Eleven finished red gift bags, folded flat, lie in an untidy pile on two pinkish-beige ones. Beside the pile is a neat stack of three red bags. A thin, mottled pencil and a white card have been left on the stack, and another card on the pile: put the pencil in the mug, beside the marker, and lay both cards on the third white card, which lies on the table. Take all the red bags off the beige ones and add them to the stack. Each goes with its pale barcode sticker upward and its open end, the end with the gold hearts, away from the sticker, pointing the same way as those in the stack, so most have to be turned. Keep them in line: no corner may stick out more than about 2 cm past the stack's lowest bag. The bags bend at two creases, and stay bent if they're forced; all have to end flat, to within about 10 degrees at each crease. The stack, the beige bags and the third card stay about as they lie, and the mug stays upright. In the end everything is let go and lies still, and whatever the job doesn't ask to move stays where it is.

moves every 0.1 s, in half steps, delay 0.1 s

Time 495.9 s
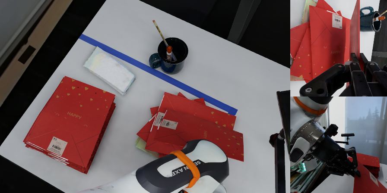C566 R528761328493568573519429568010e451639246

R504502504
R504502504
R504500504
hold
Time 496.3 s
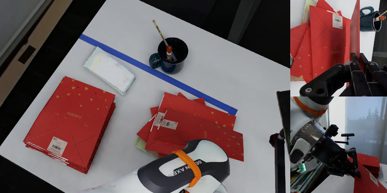C566 R528761328493568573519430568010e451639246

hold
hold
hold
hold
R482474504500484500491
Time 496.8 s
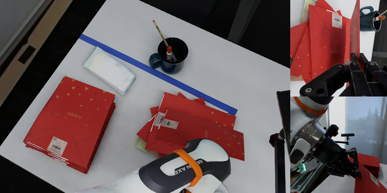C566 R529761329493568573519429568010e452639246

R466448509500468500491
R444436513500456500491
R430430515500456502491
R440446511500470502491
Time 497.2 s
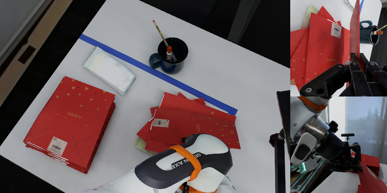C566 R524757331480568570506429570010e451639245

R430456511500470502491
R418464516498466502491
R430472513498470502491
R424472518498466500491
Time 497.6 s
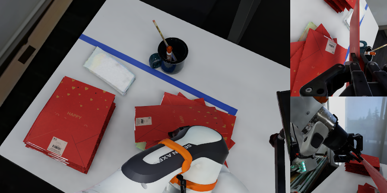C566 R514751333467568566494429570010e448639244

R418474520498462500491
R432478517500470500491
R426480519500466498491
R418482520500460498491
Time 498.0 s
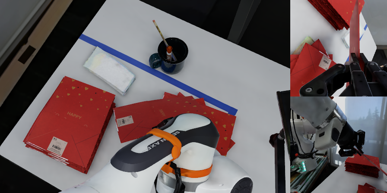C566 R504749336455567559483429568010e447639244

R432484515500468498491
R426486519500464498491
R420488522500460498491
R434490517500466498491
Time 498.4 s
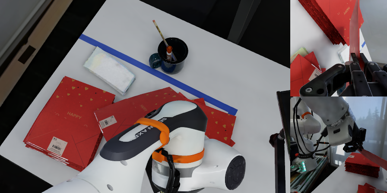C566 R493747338445567550470429564010e447639244

R428492521500464498491
R424496524500460500491
R438498519500466500491
R432500523500462500491
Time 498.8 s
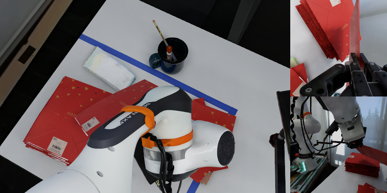C566 R482746341438568539459429557010e447639245

R424500526500458500491
R438500521500466500491
R430502525498462500491
R424502526498458500491
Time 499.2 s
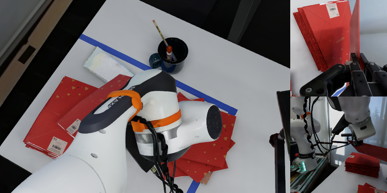C566 R472747343432568527449429549010e450640248

R438502521500466502491
R436504523500464502491
R440506521500466502491
R440506521500466500491
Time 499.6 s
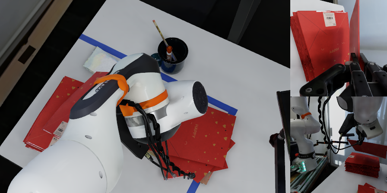C566 R462747346428568514441429539010e452640251

R454504519500474500491
R462504515500478500491
R468506513500480500491
R470506511500482500491
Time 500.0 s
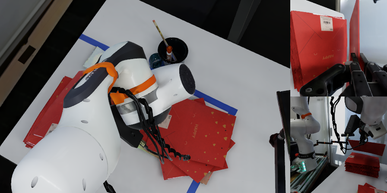C566 R455748348427568505437429532010e454640255

R472506511500482500491
R474506511500484500491
R476504508500486500491
R476504508500486500491
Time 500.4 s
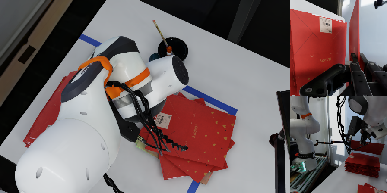C566 R451750349427568499434429526010e456641258

R476504508500486500491
R480502508500488500491
R486500506500492500491
R492498504
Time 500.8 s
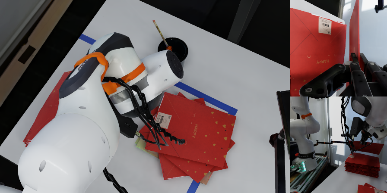C566 R449751350427568495433429523010e457641260

R494496502
R494496502
R494496502
R494496502
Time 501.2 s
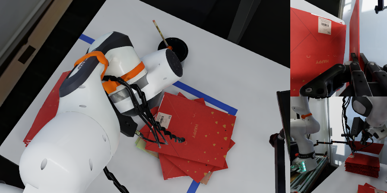C566 R449751350427568495433429523010e457641260

R496498502
hold
hold
hold
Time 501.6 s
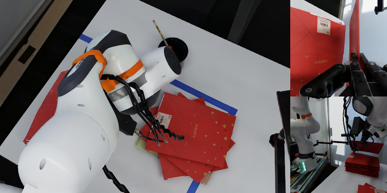C566 R448751350427568494433429522010e457642260

hold
R502504494502504500491
R504506486504508500491
R508524486504508500491
R510540486504506498491
R528558485506506498491
R544572483506506498491
R546566485504506498491
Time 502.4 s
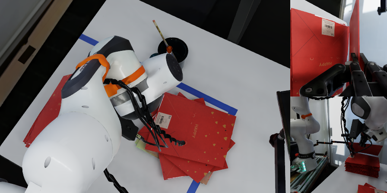C566 R450756348427568495433429522010e459642261

R552574485
R556588485502504496490
R552584487502504494490
R544600487500506492515
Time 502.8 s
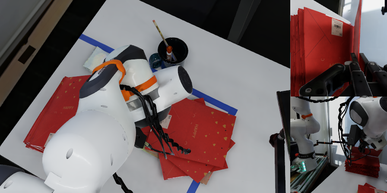C566 R455762346424565496436426522012e463643265

R532610489500506490514
R508610496500508488519
R478594500500508492513
R470558503502506494510
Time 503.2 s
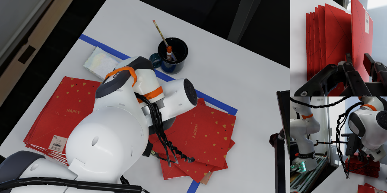C566 R459775345425567497435428524030e469646270

R472528509504506496506
R488508506504506496516
R500500504506508496512
R514494500504508496520
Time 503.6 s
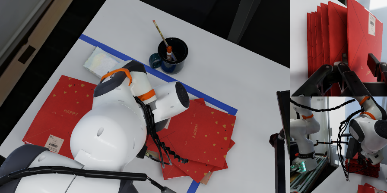C566 R455780345426567496434429524045e470648273

R526490495504508496511
R538470491504508496510
R548452487504506496500
R542412483504504498500
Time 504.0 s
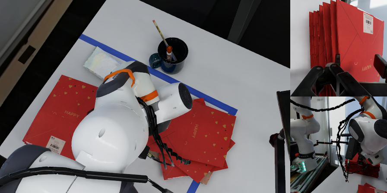C566 R458779345426567498434429525061e470647272

R536380481
R522400484
R512432486500504494500
R502466486498504494500
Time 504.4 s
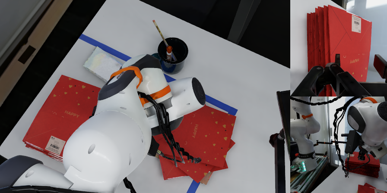C566 R463765345426567499435428522061e467644266

R498488486496504496500
R498496484496504498500
R498498486496506498500
R498496488
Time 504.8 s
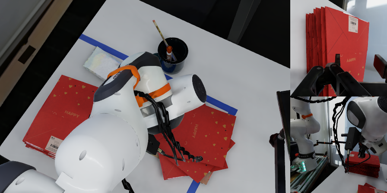C566 R463764344426567499434428523061e465643264

R500496490
R502494494
R502496498
hold
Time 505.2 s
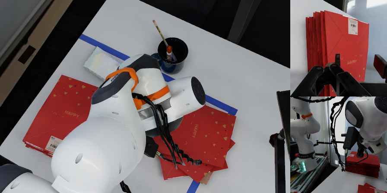C566 R463763343426568499434429525061e464643263

hold
R500504504
R500504506
R500504506
R500504506
R500504506
R500504506
R500502506
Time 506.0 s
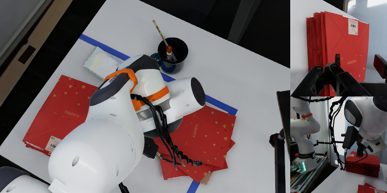C566 R463763342427568500434429525061e463643262

R498502504
R498502504
R528504507500500490500
R560504509498500478500
R580504508495498470500
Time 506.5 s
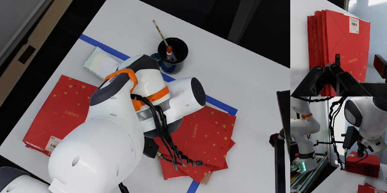C566 R465764343428570501433431525061e463643262

R596506506493498464500
R602508504493498462500
R604512504491498462500
R604518502491498462500
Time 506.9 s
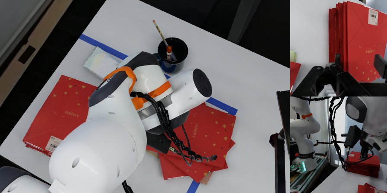C566 R477766345441581500422443527061e463643262

R606520502491498462500
R604524504491498462500
R606528504491498462500
R606530506491498462500
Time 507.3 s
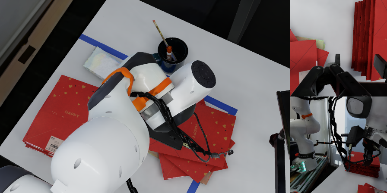C566 R493769345460592498412462528061e464643262

R604532506491498462500
R604532506491498462500
R604532506489498462500
R604532506489498464500
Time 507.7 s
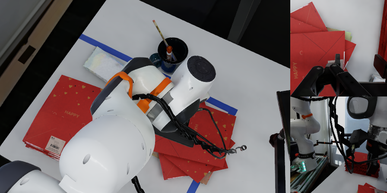C566 R506772346476597496407478529061e466644264

R604532508491498464500
R604534508491498462500
R604534506491498462500
R602534506491498462500
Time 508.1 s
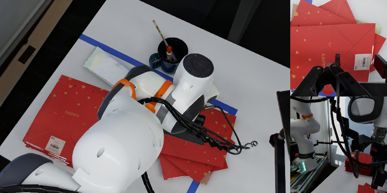C566 R521777346494600494405496530061e470645267

R604534506491498462500
R604534504491498462500
R604534502491498462500
R606536502491498462500
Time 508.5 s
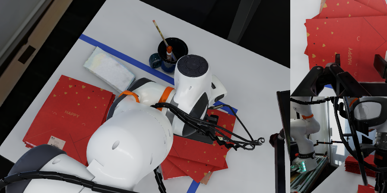C566 R535781346513599491406515530061e474648271

R604536502491500462500
R606536498491500462500
R606534494491500460500
R606534492491498460500
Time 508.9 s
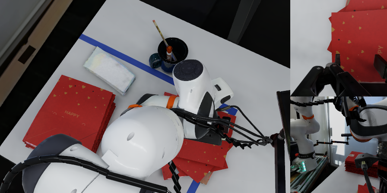C566 R549785345530595488410532530061e478651275

R606532486491498470500
R606532482494498482500
R602528480494498490500
R580520486496496492500
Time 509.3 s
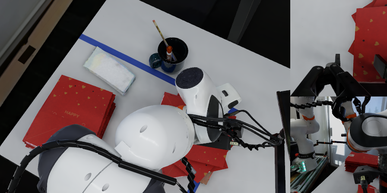C566 R562790342541590486415544530061e481655280

R570522489494494494500
R560524489494492496500
R558524489492492496500
R554524487492492496500
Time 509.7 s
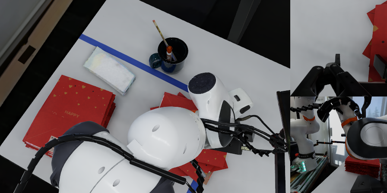C566 R570792340542590486416544532061e485658282

R546520489492492496500
R538520493494490496500
R532520493494490496500
R530522493494490496500
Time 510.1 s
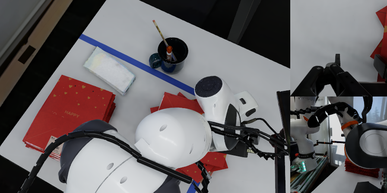C566 R574795340543589486417545532061e487660283

R530522491492492498500
R530522491492492498500
R528520493494492496500
R526516495494492496500
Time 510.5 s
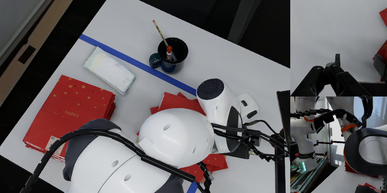C566 R575797339543589486416545532061e489662284

R522510496494492496500
R520506496494492496500
R520504496494492496500
R520504494492492496500
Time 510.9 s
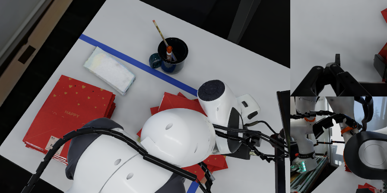C566 R576798339543589486416545531061e490663285

R516504494494494498500
R510504496496496498500
R506502498
hold
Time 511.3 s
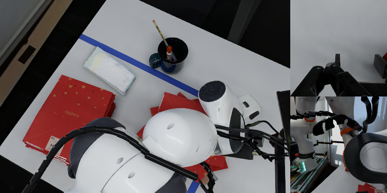C566 R578799338544588486416547528061e490664286

hold
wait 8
R482492504
R466484509
R446484513
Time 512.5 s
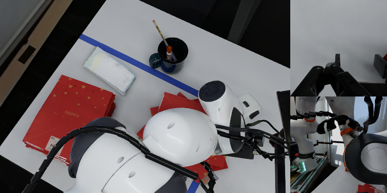C566 R578799339545588486416547527061e490664286

R430484513
R420486510
R416486508498506500500
R416486506498506500500
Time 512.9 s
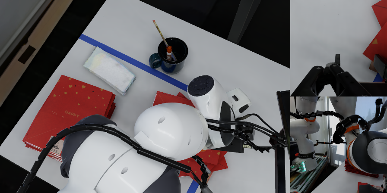C566 R570799344545589487415546526061e487663287

R418486504498506500500
R426468501500508500500
R434450499500508500500
R426446505496510498500
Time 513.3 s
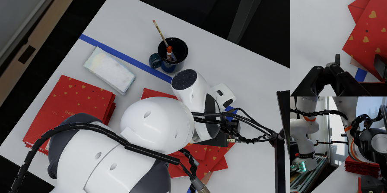C566 R559797347544588486415547525061e481660287

R414450512490514496500
R398458518486516496500
R414472514490516498500
R418480518488516498500
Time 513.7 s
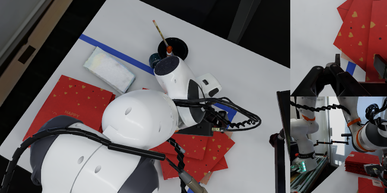C566 R550792350546587481417550524061e477657286

R424486522488516498500
R419488530486518496500
R433492527490516498500
R429500533488516496500
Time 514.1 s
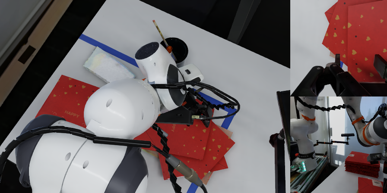C566 R538789354547584473419553524061e472657289

R427508535486518496500
R419512540484518496500
R433514535488516498500
R431516539488516498500
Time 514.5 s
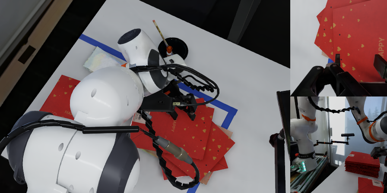C566 R528788359547581465421556524061e468659293

R429516539486518496500
R419516544484520496500
R433516537488516496500
R429518539488516496500
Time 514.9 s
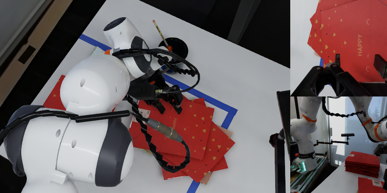C566 R518789364547577458423560523061e465664299

R425520540486518496500
R421520540486520498500
R431520537488518498500
R437522533488516498500
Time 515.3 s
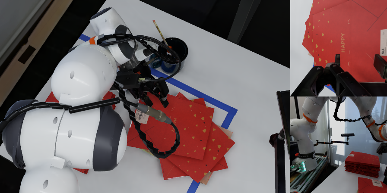C566 R508790369547573451425563522061e462670306

R445522527490514498500
R448522523490514498500
R452520519492514500500
R456520517494514500500
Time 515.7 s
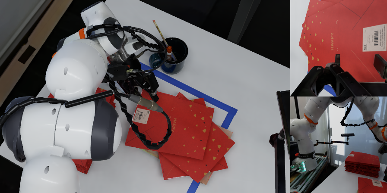C566 R500792374547569445427566520061e459677311

R462518513496514500500
R466516511496512500500
R468514507496512500500
R468514507496512500500
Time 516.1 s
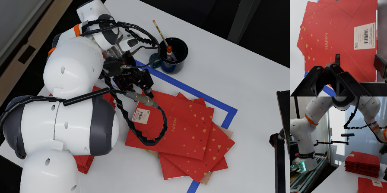C566 R497793376547568443428567520061e457681314

R466514507496512502500
R470512505496512502500
R476512500498510502500
R482510498498510502500
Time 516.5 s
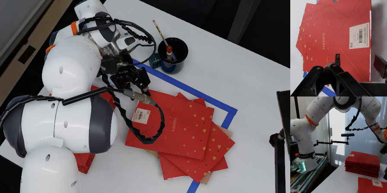C566 R495793377546567442429567520061e457684315

R484510496500510502500
R484508494500510502500
R484508494500510502500
R486508494500508502500
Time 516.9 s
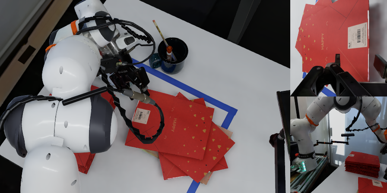C566 R494794377546567441429567521061e456685316

R490506498
R496504498
hold
hold
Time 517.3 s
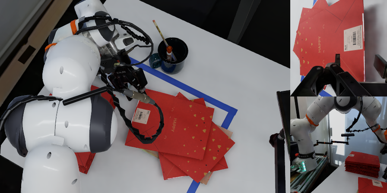C566 R493795377544567440429567523061e457686316

hold
hold
hold
hold
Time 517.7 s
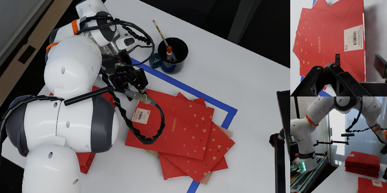C566 R493795377543567440429567523061e457686316

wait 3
R512522494498496506506
R526546489496492512506
R540562485496492512505
R548574487498494512500
R540560491500494508500
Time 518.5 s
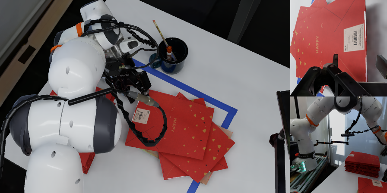C566 R496799375541567439427565522067e459688317

R528542497500492506500
R514522504502492504500
R508510508502492502500
R506504508502492502460
